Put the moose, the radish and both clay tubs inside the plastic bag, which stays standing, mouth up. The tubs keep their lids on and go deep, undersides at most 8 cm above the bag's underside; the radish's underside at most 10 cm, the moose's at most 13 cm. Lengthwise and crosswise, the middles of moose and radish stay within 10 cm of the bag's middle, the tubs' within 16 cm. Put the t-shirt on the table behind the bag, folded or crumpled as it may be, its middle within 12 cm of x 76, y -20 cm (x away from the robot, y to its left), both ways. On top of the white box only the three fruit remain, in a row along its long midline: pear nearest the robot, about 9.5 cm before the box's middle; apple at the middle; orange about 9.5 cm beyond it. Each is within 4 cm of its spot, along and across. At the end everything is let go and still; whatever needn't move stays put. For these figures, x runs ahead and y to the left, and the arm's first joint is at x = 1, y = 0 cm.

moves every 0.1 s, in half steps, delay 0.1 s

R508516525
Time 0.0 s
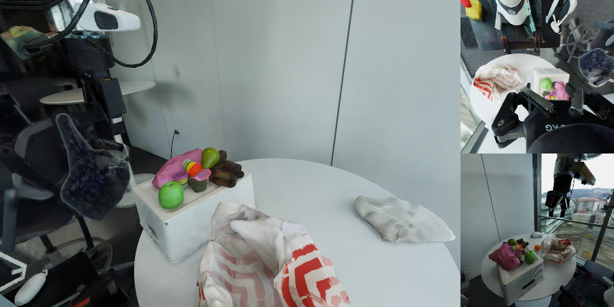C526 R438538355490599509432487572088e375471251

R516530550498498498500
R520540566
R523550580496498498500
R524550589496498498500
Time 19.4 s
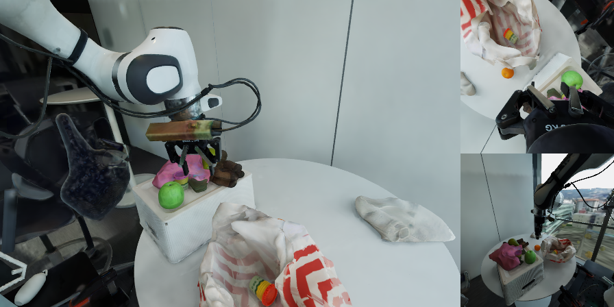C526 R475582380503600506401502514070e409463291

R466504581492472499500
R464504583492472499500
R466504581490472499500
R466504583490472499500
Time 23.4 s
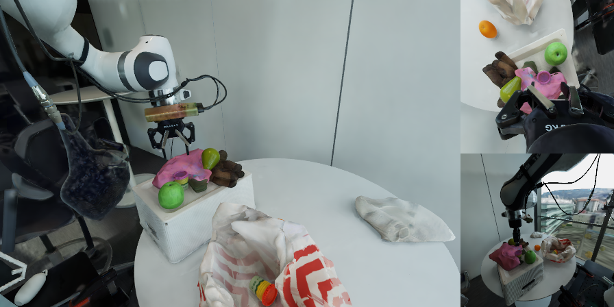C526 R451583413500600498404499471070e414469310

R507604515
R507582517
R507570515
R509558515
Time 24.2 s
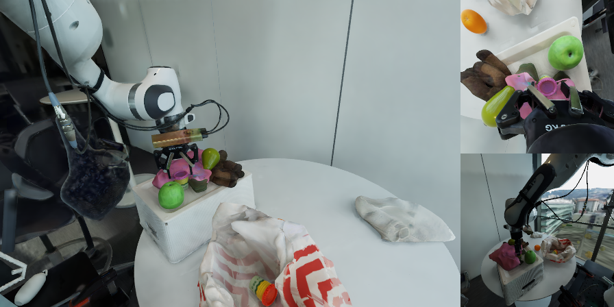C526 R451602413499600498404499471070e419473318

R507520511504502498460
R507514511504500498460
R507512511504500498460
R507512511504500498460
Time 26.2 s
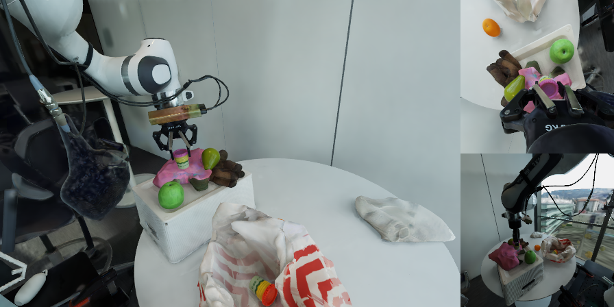C526 R454585415502600501404502472052e415469312

R488482495
R494484497
R498490498
R502496498
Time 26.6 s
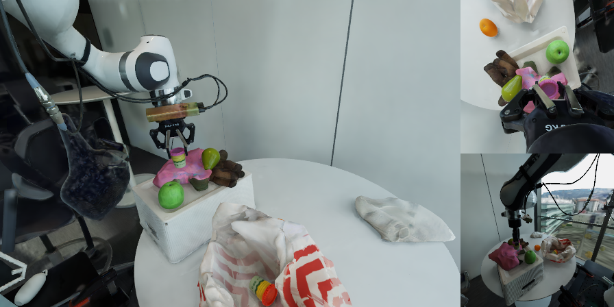C526 R452582415500600500404500471052e415469311

hold
R502504500
R502504500
R502504500
R502504500
R502504500
R500504500
R500504502
R500504502
R516504475500508500490
R533504451500516500490
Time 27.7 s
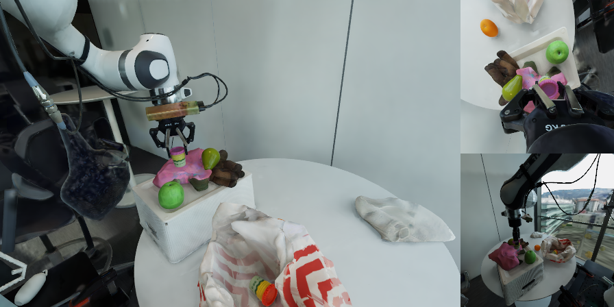C526 R452582414500600500404500471052e414469310

R542504432500522500490
R550498418502526498490
R548492414504528498490
R544488416504528496490
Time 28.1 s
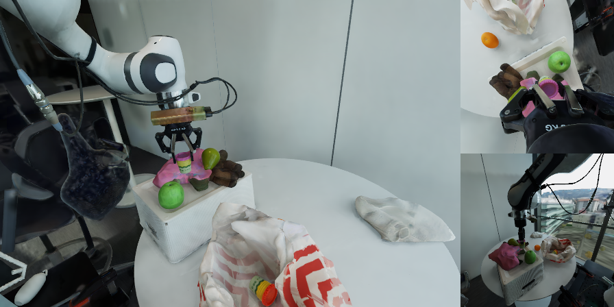C526 R459584406498600497402498479052e415468308

R544488416507530495490
R544490416507532495490
R542492419507532495490
R544492420507532495490
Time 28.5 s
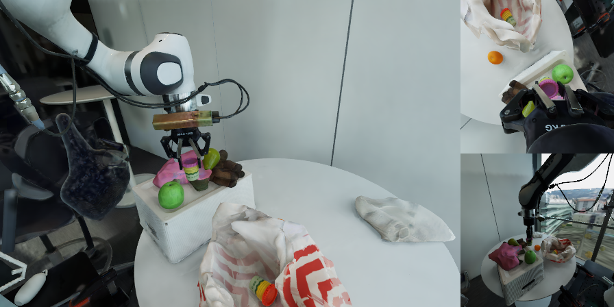C526 R466584395498600497401498490052e414466302

R546492418505532494490
R543492422504530496490
R545492422507530495490
R545492422507532495490
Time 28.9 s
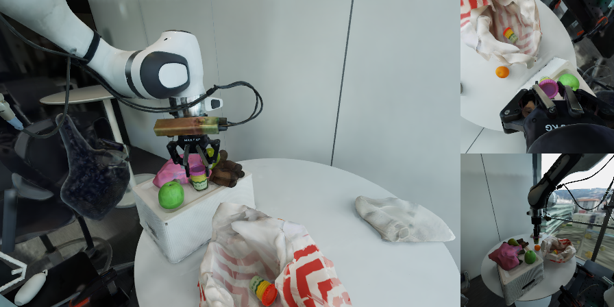C526 R474584381498600497400498504052e412464296

R543494424507532495490
R543494422505532494490
R545494422505532494490
R545492424505530494490
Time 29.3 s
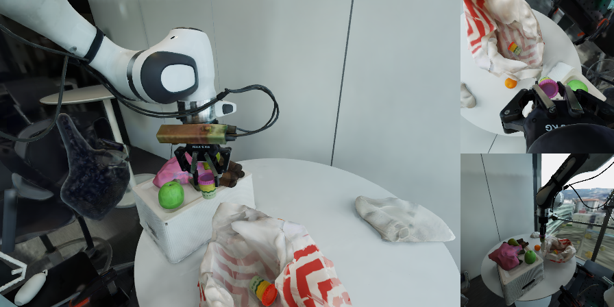C526 R480584370498600498401498516052e411463292

R547492424505530494490
R549494422505530494490
R547494424505530492490
R549498422505530492490
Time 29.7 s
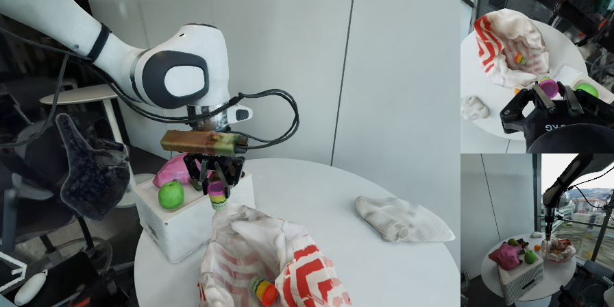C526 R489584357497600498405497530052e410463288

R549500422503532492490
R547500424503532492490
R547514428501534492490
R547528428501536492490
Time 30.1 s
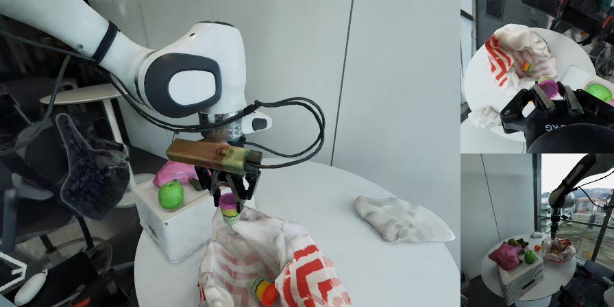C526 R496585345497600500410497543052e411462286

R544536434501536492490
R539558445499536494490
R536576457499538494490
R531584469499536494490
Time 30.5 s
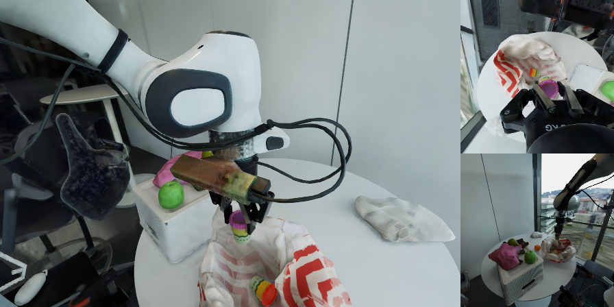C526 R501590335497600501418498558052e413463285

R524594482499534494490
R519598492498534496490
R514596497500532496490
R514598497500526496490
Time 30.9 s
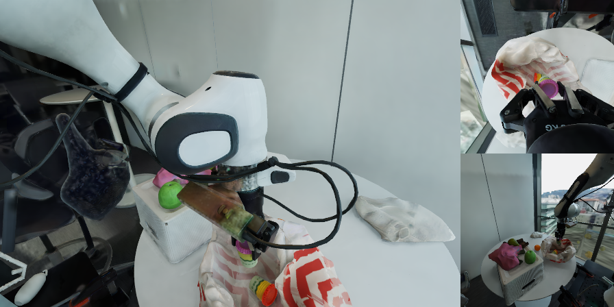C526 R503603332498600500428499569052e420465290

R514600495500522496490
R512596495500518496490
R513596493501514494490
R513594491501508494490
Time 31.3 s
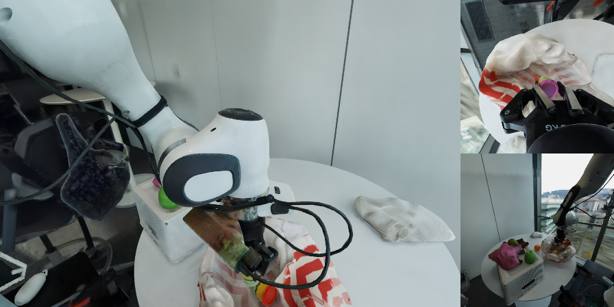C526 R503615331497600500434498575051e428468296

R513590491501506494490
R513568493
R512558495
R516546499
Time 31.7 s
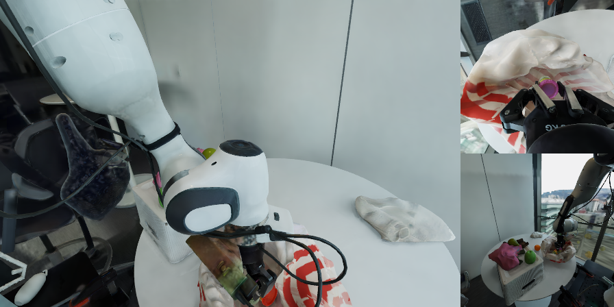C526 R502629329498600499437499578051e437474302

R518540502
R518536504
R518528504
R518524504
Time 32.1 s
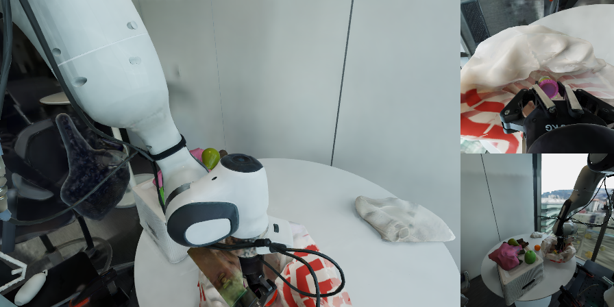C526 R502635328498600500437499578051e441477304

R518522506
R518520506
R516522505
R516522503
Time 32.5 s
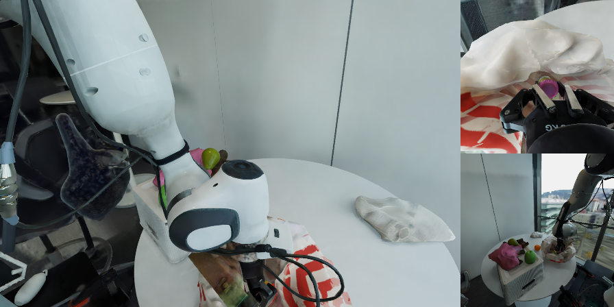C526 R503638328498600500437499578051e443479305

R516518503
R516512503500498496515
R518506504500498496515
R516504505500498496515
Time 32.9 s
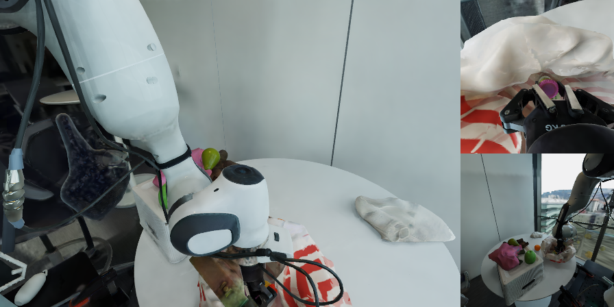C526 R503640328498600499437499578054e445480306

R516502503500500496510
R512504503
R510504501
R508504501
